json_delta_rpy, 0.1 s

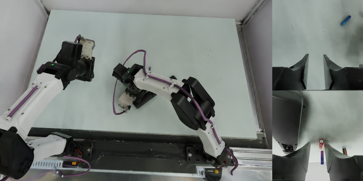R 317 -2 12, 18 -12 -98, 51 86 -2, 34. L 313 240 127, 57 -11 -82, -20 -98 0, 33. Camera -27 21 821, 36 1 -93, 5 -100 1

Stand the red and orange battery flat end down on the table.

{"right": {"position": {"x": 0.1, "y": 0.1, "z": 0.3}}, "left": {"grip": 0.37}}
